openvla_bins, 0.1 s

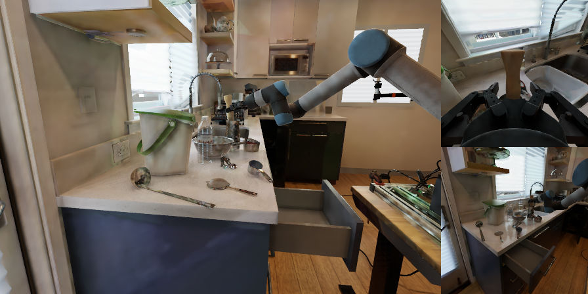R 55 -186 1182, -79 27 54, 54 -10 84, 75. Camera 294, 0 -97 -23

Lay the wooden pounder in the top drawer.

128 128 128 128 128 128 226
